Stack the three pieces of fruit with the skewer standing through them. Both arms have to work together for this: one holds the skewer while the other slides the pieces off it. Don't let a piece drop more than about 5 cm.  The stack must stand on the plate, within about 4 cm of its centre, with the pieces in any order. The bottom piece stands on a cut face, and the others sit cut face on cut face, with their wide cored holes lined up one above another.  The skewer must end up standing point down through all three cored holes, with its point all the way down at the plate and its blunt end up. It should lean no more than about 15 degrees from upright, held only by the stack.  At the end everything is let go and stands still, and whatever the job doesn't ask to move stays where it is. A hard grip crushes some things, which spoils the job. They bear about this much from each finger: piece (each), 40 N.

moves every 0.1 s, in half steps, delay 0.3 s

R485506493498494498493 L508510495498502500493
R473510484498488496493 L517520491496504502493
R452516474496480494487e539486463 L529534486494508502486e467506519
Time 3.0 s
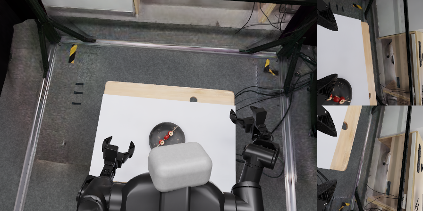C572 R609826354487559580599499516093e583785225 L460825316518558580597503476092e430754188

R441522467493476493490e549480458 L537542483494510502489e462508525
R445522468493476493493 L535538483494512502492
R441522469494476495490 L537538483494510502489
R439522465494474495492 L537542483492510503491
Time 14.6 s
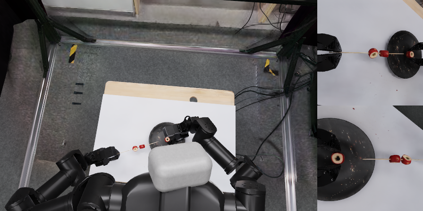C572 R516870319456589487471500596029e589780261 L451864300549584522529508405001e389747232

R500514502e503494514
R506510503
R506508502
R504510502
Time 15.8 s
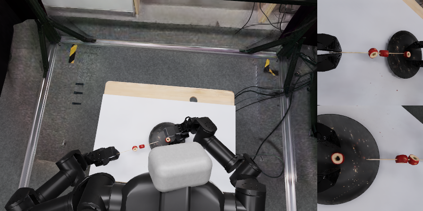C572 R517875319456589487471500596044e589779263 L450864300549584522529509405001e389747232

R500494500 L504498500506500502500
R498488500 L508498501510500505500
R488472497498500500500 L518496501521500506500
R482458495496500498500 L524494504531500508500
R472448496494500498500 L528496494533502507500
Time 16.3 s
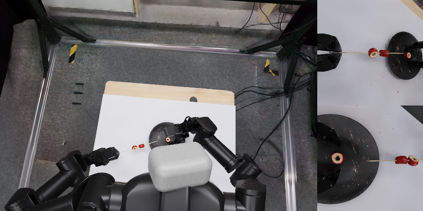C572 R517874319456589487471500596045e589779263 L450863301548584525529512405001e389747231

R466444497492500499500 L528496494533500509500
R458450497490500499500 L524498494533500509500
R456462498490500497500 L524498494533500507500
R459478495490498497500 L518500495533500507500
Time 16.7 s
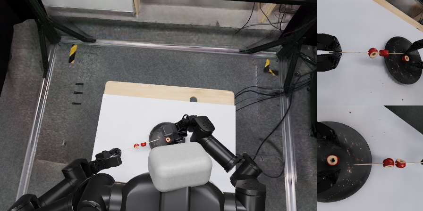C572 R513866317457589482471505596045e588779263 L453862303542579544527536411001e391747226

R463486495490498497500e473490534 L518502495531500510500
R474494496488500495500e477486536 L516502495533500509500
R476496498488500495500 L516500499535498509500
R480496498488500497500 L516504497531498510500
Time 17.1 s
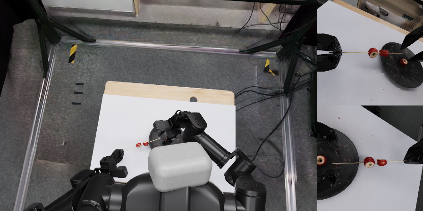C572 R505859316459588475471513595045e583779267 L456861304536568563523559423001e395751220

R484496497490500497500 L516502499529500508500
R488498499494500497500 L512502501521500506500
R486496499494500498500 L510504499519500506500
R486498497494500498500e492486523 L510498503525500506500
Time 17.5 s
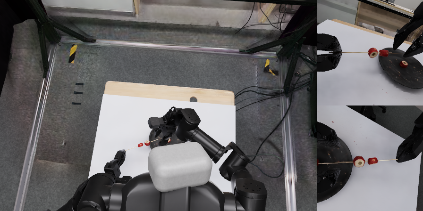C572 R501859315461586468472523593045e577777273 L458860305532553579518578440001e402757215

R488498499e496484524 L510502501520500504500
R494498502 L510504501514500505500
R498500500 L508500501512500505500
L506500502508498501500
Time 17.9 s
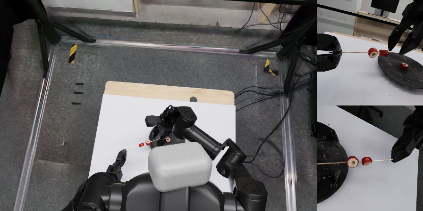C572 R498858314462585464473527592045e575775276 L460859305530541586514588454001e407761214

L506502500
L504500502
L504500502
L504500502
